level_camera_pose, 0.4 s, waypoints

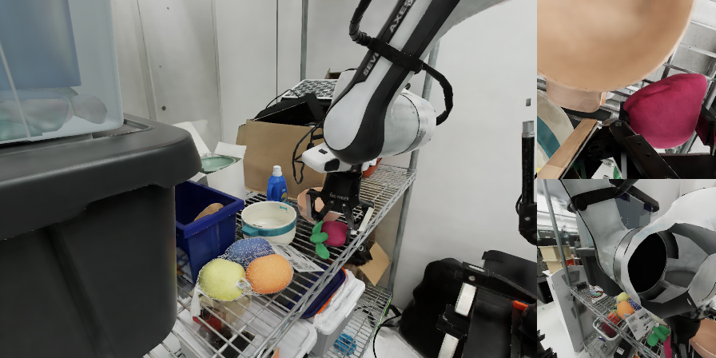R 141 343 527, -6 100 5, 93 7 -36, 54. Camera 360, 0 37 93, 100 1 0
R535586382494600505593507464054

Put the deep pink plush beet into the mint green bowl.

R536577381492600506591509460014
